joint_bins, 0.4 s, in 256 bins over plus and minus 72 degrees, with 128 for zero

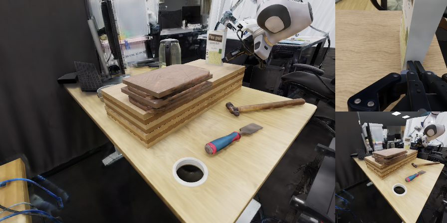R joints -1 22 -21 -120 121 151 46, 657 -221 160, 82 7 -56, 9 -100 1, 7. Camera 164 513 357, 70 -51 -50, -61 -79 -4

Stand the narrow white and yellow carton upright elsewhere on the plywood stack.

128 135 129 138 126 130 134 17
